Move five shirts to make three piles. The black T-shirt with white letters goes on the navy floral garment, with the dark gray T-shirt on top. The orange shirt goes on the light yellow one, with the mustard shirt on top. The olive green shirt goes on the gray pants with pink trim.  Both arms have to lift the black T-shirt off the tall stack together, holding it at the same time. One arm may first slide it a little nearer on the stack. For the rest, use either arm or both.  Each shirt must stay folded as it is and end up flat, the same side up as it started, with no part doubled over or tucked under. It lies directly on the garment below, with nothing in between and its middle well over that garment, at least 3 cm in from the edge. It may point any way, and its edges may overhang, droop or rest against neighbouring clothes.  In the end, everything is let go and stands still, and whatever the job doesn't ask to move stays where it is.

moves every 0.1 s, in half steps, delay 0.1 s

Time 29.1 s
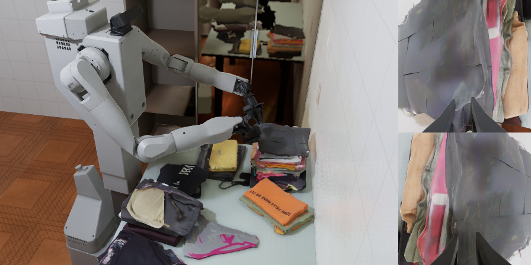C535 R576795662559569542579439491018e441767606 L583793698542569440421560514016e466755784

R521370488 L523376492501502497490
R513372484501502497490 L519374487
R497380475500506500490 L509378478501506497490
R488386468499506498490e518470455 L499382468499508496490
R479388461499508498490e511472449 L492384462499508496490
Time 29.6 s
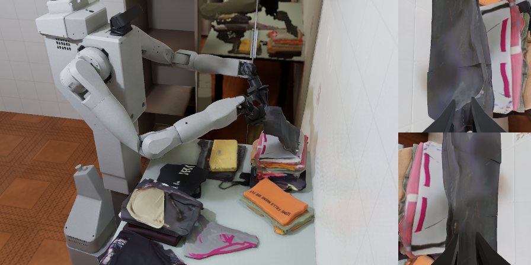C535 R579765659561568541578438488018e448760601 L586765694540569439422560517016e474748784

R474390452500508500490 L489388457499508498490
R461396446500510500490 L479394448499510498490
R452406439499512498490 L471400438497510499490
R447440438498510501490 L464434437499508498490
R450466440498510501490 L465460445499506498490
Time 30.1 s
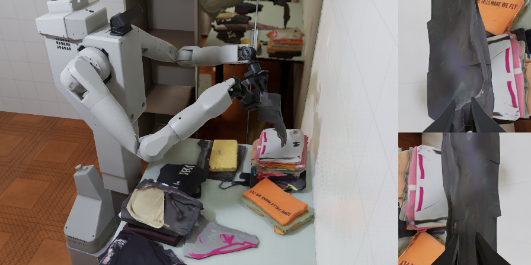C535 R569739648564568536576438482017e448756589 L579740682534569436424561524016e482742781

R450480446501508502490 L464478449500506500490
R446494447501508502490 L460492449501508502490
R444500446501508502490 L457494448503508501490
R446502445499508503490 L457496448503506501490
R446506445499506503490 L457500448500506500490
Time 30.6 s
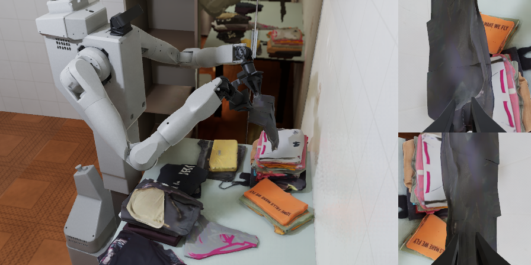C535 R556735635565569532576439476017e439758578 L569736668529569434425559530016e484744776

R446508445501506502490 L455504448500506500490
R445512448501508502490 L455508448501506502490
R443518449501508502490e443528478 L455512448503506501490
R443518449501508502490e443528483 L453512449503506501490
R445520450501506502490 L456510450500506500490
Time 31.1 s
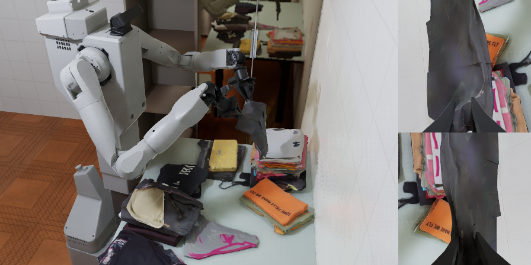C535 R542737623566569529575441471017e427762570 L557738655524570433426558534016e485747771

R446524452499506503490 L457516452501506502490
R445526450499506503490 L453520449
R445526450500506504490 L454522451500504500490
R447538454500506504490e431528493 L456530456500506500490
R449546459e427532504 L457540458
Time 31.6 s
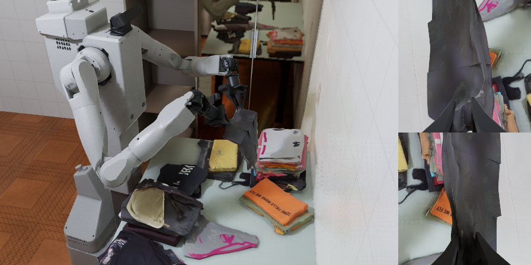C535 R529741612566570526575441468017e412767564 L545742643520571432427557538016e485751765

R452552467501504502490 L461544463
R454560472 L460554472501502502490
R455562476 L460558478
R457564482 L462558484
R456566495 L460562496
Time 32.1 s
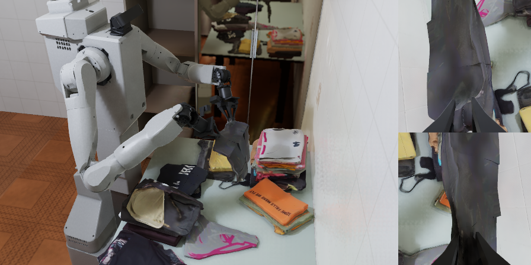C535 R518753605567570525574441466017e395773564 L535754636518571432428556540016e480757763

R455566504 L459562504
R453564507 L459562511
R451562512 L456560518
R449558519501502504490 L453558524
R449556523 L453554528503500501490
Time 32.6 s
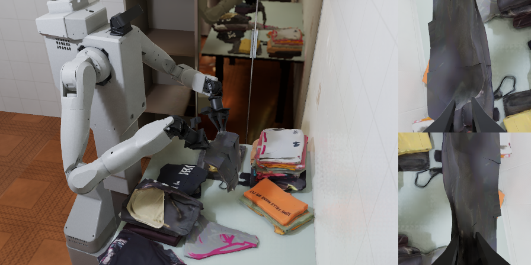C535 R508768606567570525574442466017e378777567 L525768637518571432427556539016e471762768

R447554524501500504490 L452552531
R444552527502500506490 L450550531503500503490
R444548527500500506490 L448548532
R444548527 L449548534503498503490
R442548528502500506490 L449546534
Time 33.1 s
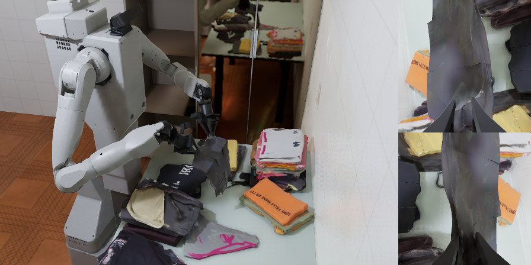C535 R495779613565572525575444465017e362779571 L512779644516572433426554540016e460764778

R442550528502500506490 L448546532503500503490
R443548530 L448548532
R443548530501500504490 L446550533
R443550530 L449550534503498501490
R442552528 L447552535
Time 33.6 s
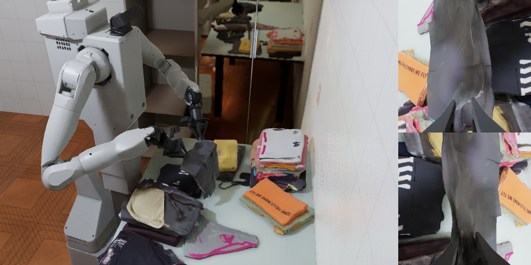C535 R483789620564572526576446464017e347778575 L499790651515573433425553540016e450762787

R441552530 L444554533
R444552527 L447556535
R448550526 L450552533
R451544524 L457542527
R453540524 L460540525
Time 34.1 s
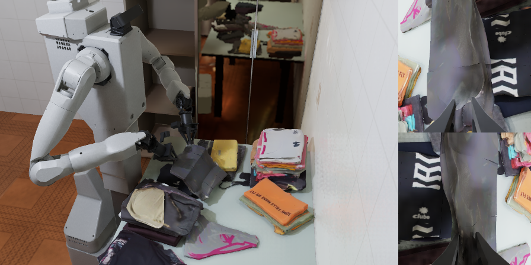C535 R470800626564572526576446464017e333775580 L487801658514573434424551540016e440759795

R453542524 L458540526
R455540523 L459540528
R457540522 L461540527
R456538520 L460538525
R456538520 L460536525
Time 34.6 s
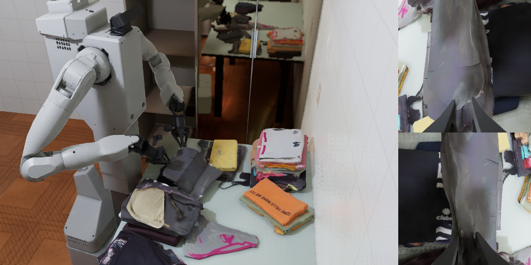C535 R461809631564572526576446464017e323771583 L477809663515573433425552540016e433756801

R455538523 L460538525
R454540521 L458540526
R453542522 L457542529
R450544525 L453542530
R446546526 L449546534
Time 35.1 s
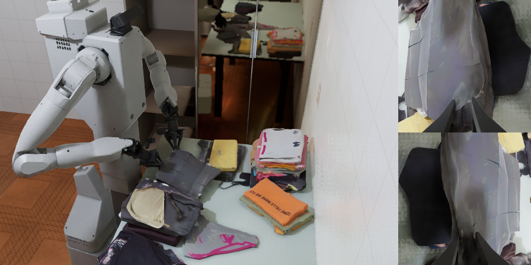C535 R451817636564572526576446464017e314766586 L468817667515573433425553540016e427753805

R442550528 L447552535
R443548525 L448550532
R451550522 L455550529
R457550522 L463548526
R464546518e492492501 L466546523
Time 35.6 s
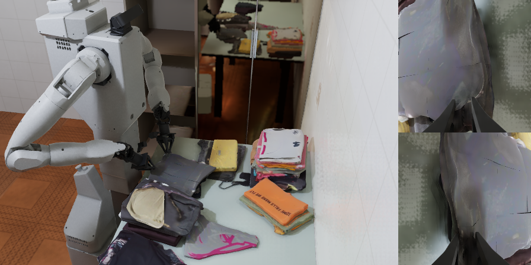C535 R440827642564572526576445465017e307762589 L456827674515573433425552540016e421750808

R467544514e495494498 L473544520
R481528505501502504528 L485528512503498501529
R490514502501500504528 L496512506503498501529
R496508500500500504522 L497506503503500501524
L493502498501502502505
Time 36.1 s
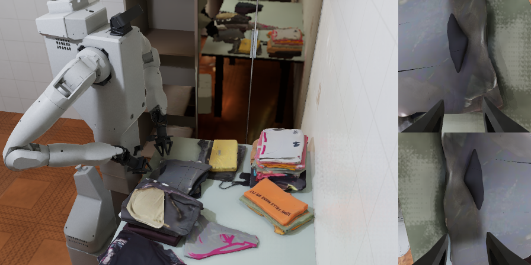C535 R434834645562573526577447464041e306760589 L453834678516574435425552541041e418749809

R501498504 L490502497
R502498506 L490502497
R501500504 L495502498
R493480498 L494484507
R485462495 L493464515
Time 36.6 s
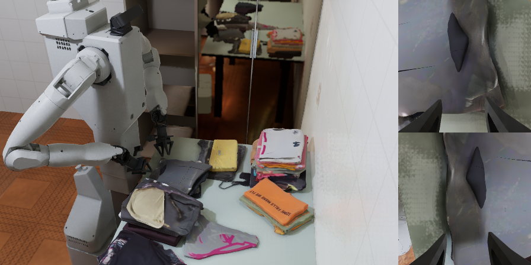C535 R434834644562574526577448464042e306760588 L453834678516574435425552541044e419748810

R498434490 L505436509
R513422484e509486454 L520422508
R545410483e530506455 L539414490
R567406480 L551410477
R574406481 L559410470
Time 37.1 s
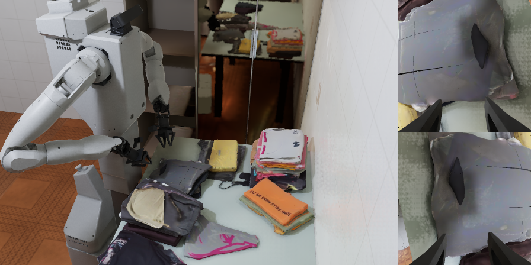C535 R437818642560575527579450464042e307758581 L458817677515574435425551541044e424743813

R572406482 L558410468
R561420486 L548424474
R555432488 L539438479
R530464495 L521468488
R513486500 L507490495
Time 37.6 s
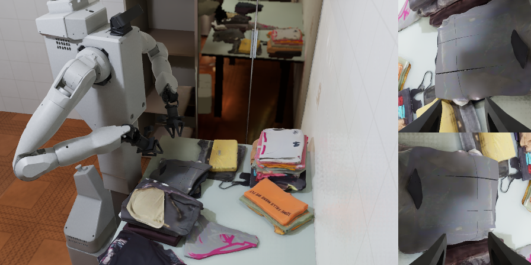C535 R451799638562574526578448465042e319765577 L471798671516574434426553541044e431744811

hold
L494502502
L494502502
L496502501
L496502501
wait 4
R527502486497498499500 L522506484498492501500
R553506470495496498500 L546512468498486501500
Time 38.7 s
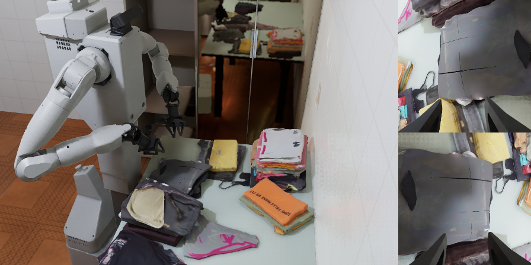C535 R452798638562574526578448464042e322767577 L471798671516574435425552541044e432745809

R565504463492494496500 L556510460496486500500
R574498458491496493500 L557502458495488498500
R569500462492494496500 L553506464497488497500
R569502462492494496500 L555504463497488497500
R572500459492494495500 L552506462497488497500
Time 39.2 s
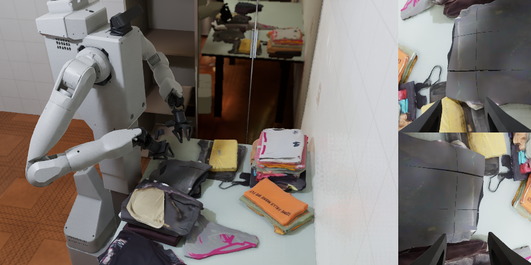C535 R466801630561575525579446471042e333772573 L482802663523573436420552531044e432757800

R573500460492494495500 L552504462497488497500
R569502462492494496500 L553504464497486499500
R571502461490494497500 L550506462496486500500
R571502461490494497500 L549504460495486498500
R573498460492494495500 L548506461497486497500
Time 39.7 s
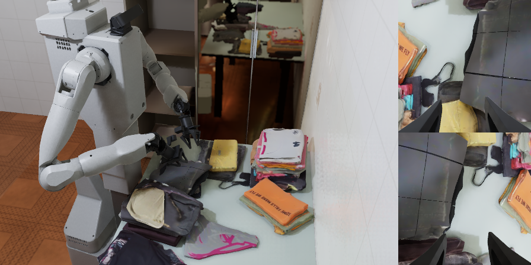C535 R482802620561576523579442479042e348775570 L494805656530573438417552521044e434767789

R570500464492494495496 L549504459497486497496
R568504464490494497500 L552502457495484498500
R568504464490492497500 L551502458495484498500
R570502464490492495500 L548502457497482497500
R571502461488492496500 L547502455497482497500e490540427
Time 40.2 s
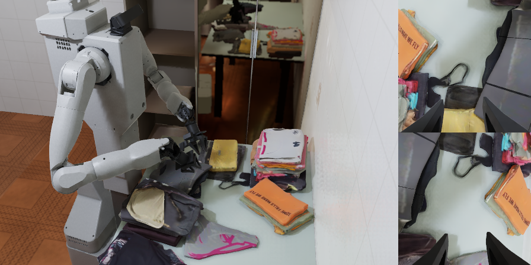C535 R498804612562576521579439488039e362776567 L505808647538571442416553509040e434776776

R567504462488492496500 L545502456495484498500e485540425
R569502462488492496500 L542504452493482498500
R569502462488492496500 L541506455496480500500
R569502462488490496500 L544504456497480497500
R569502462488490496500 L544500452495482498500
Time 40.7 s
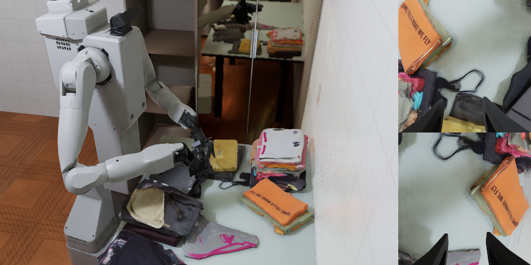C535 R514807603561577519578437500039e376776564 L515811638548570447416553494040e432784759

R570504459485490495500 L544502452495482498500e479530408
R569504462485490495500 L543502454495480498500e472528402
R543498478492494496500 L525498465496486500500e480518433
R518494491 L501500480
R504492500 L496498495
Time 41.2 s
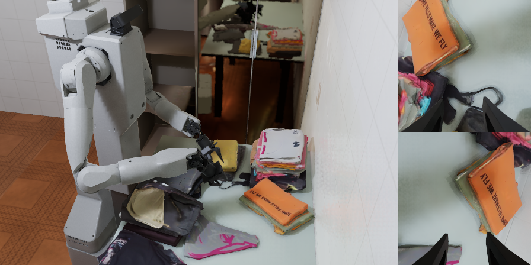C535 R527808594562577516576436511039e387774563 L523812629556568452418555481040e429790741

R499500503 L509496507
L508496505
L505498502
L503498501
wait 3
R527506486495496498500 L504500499
R554510472489492498500 L505500496
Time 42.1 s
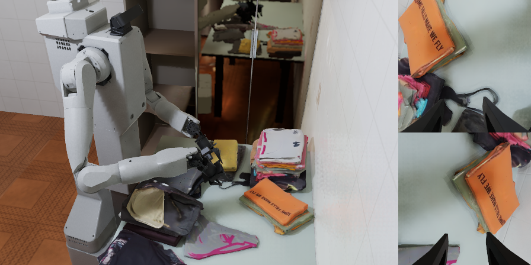C535 R528808595562577516576436512039e389773563 L523812629556568452418554481040e429790741

R567512462487492499500 L506500493500498500500
R575496460487492494500 L514500486497494499500e473510455
R575496460486490492500 L518504480497490499500e466514436
R571500461487490494500 L514504469496488501500
R568508464487492499500 L500510460495492504500
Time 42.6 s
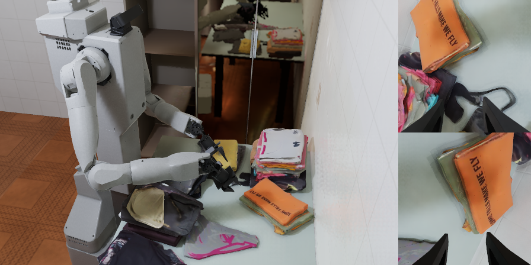C535 R543811587563576513572436527039e401771563 L529811629561566457421557476040e426791735

R570506464486492497500 L512506470496490501500e475506437
R563504468488492496500 L520502480498490501500e472504436
R558498472492492496500 L514500476496492501500
R554500472490492497500 L505504473496494501500
R550502473490494497500 L506506476
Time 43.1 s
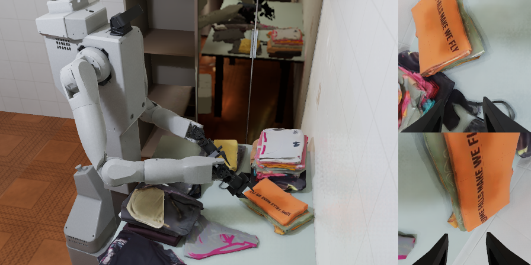C535 R557814579564576510568438540039e414767564 L532813624563566460422555469040e422792722

R547502476492494496500 L510504481498494501500e476498447
R544500480492494496500 L515498482497492499500e474498441
R539500479493496498500 L510496475496492500500
R534498483493496498500 L497504469497496503500
R532498484495496498500 L505506479499496503500
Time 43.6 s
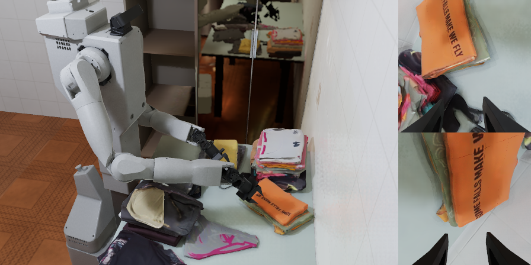C535 R567816574565576508564440548039e423763566 L535814620566566463425555464040e419792712

R527498488496498500500 L510502486498496501500
R523500487496498500500 L512496487497494499500e491496465
R519498493 L510498488e489496466
R517498494497498499500 L502500482
R511498494 L510502475497494499500
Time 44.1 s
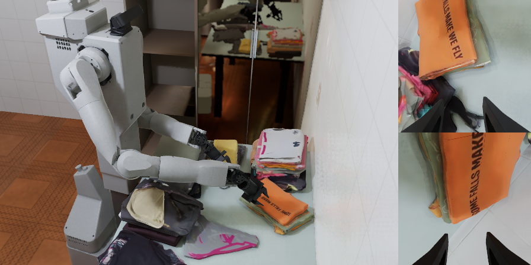C535 R572816571565576507562441552039e428760568 L537815619567566465426554461040e418791706

R506498498e505498502 L510502481498492501500e510496481
R504498499 L515500471496492501500
Re502500499 L516494479e518496485
Re500500500 L512498493e521500505
R501496497 L512500487498494501500
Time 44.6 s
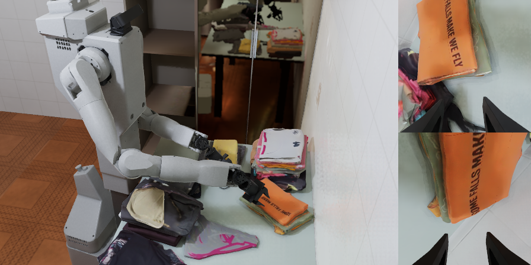C535 R573817571565576507562442553039e429760568 L540816614568566468428554456040e420790701

R502496499e500500500 L511502490e514496493
L517504489500492500500
L512500485
Re500500500 L505496485e510496492
L507498485498496501500
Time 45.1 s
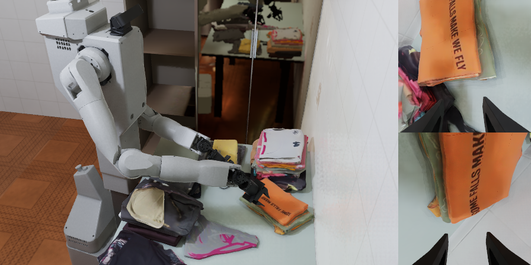C535 R573817571565576507562442553039e429760568 L543817613570565471430554453040e423789699

L513500484497492499500
Re500500500 L511502490498494501500e510496488
L502498482498498501500
L506496483499498498500
Re499500498 L510496492e511496494
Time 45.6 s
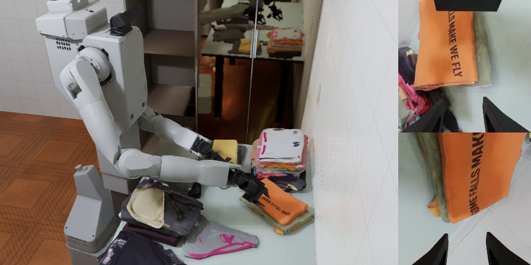C535 R573817571565576507562442553039e430760568 L544817609571565473432553449040e425788697

L510500492498496501500
L507500489
L508498486500496500500
Re500500500 L505500490e511496494
L505496485498496501500
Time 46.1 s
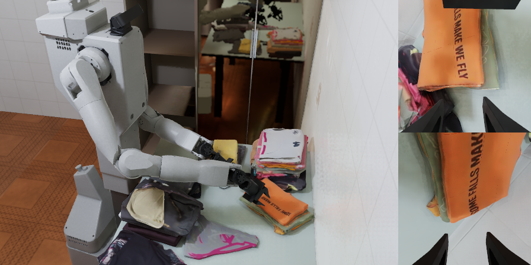C535 R573816571565576507562442553039e430759568 L547818609572565476434554448040e426788695

L505496490
L502496495
hold
L498498494
L499498496
